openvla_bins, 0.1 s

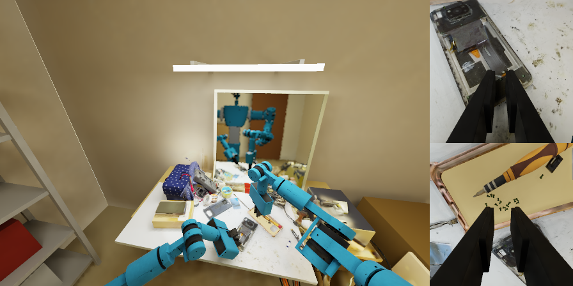R 229 377 787, 0 90 44, 28 42 -86, 15. L 100 453 666, 63 55 55, 37 41 -83, 10. Base. Camera 724, 0 -90 -44

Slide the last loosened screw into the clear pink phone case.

123 130 127 128 108 118 54 128 128 128 128 128 128 34 128 128 128
